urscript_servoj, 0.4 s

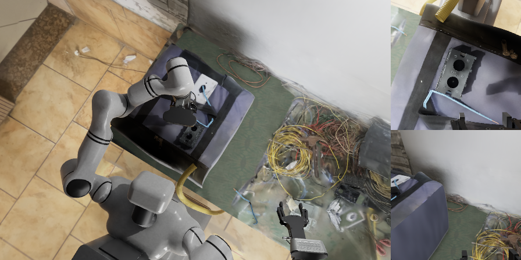R joints -25 80 -21 -102 -70 -103 141, 239 -413 478, 75 33 -57, 40 -92 -1, 62. L joints -108 -80 122 38 89 114 -62, 375 74 481, 1 0 -100, -29 96 0, 61. Camera 124 -112 1520, 19 11 -98, 46 -89 -1
servoj([-0.4405, 1.4029, -0.3602, -1.7750, -1.2288, -1.7923, 2.4682]) # right
rq_move(0) # right
servoj([-1.8845, -1.3897, 2.1253, 0.6673, 1.5457, 1.9952, -1.0840]) # left
rq_move(5) # left

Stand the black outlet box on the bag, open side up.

servoj([-1.8291, -1.4498, 2.0937, 0.9356, 1.5063, 1.9393, -1.1071]) # left
rq_move(0) # left
